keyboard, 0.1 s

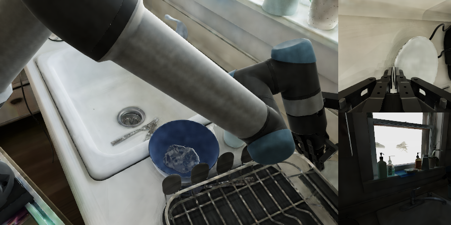R 353 520 314, 37 84 -41, 36 -53 -77, 4. Camera 557, 0 73 68, 100 0 0

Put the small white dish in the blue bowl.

> d1 r13 w1 k1 q2 l2 x4
